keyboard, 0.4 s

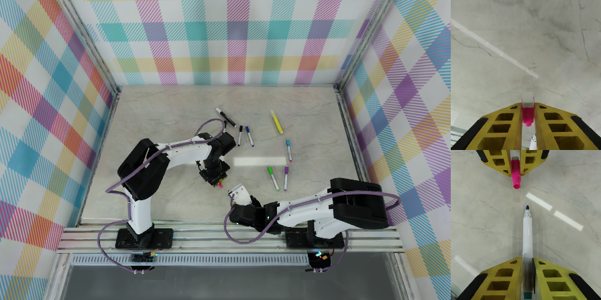R 36 915 293, -37 73 58, 82 -3 57, 8. L -41 916 380, 12 98 -15, 78 0 63, 10. Camera 952, -1 87 50, 100 1 0

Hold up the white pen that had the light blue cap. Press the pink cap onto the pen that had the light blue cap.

R> a3 f3 s1 x8 L> x10
